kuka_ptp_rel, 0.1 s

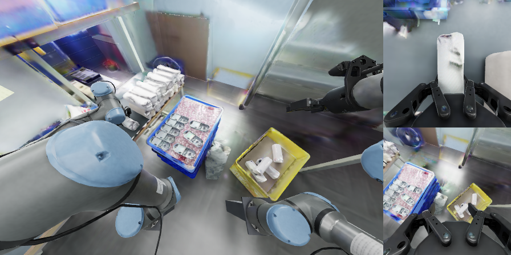R joints -73 -55 -111 -76 83 16, 380 -366 1024, 48 0 -88, -3 -100 -2, 88. L joints -55 -97 -112 -48 98 -29, 509 536 766, 11 23 -97, 90 -44 0, 60. Camera 86 43 1364, 53 4 -85, 2 -100 -3

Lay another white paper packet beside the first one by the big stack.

L: PTP_REL {A1 -0.23, A2 1.37, A3 1.01, A4 -2.41, A5 0.06, A6 -0.23}
L: GRIP(60.8)
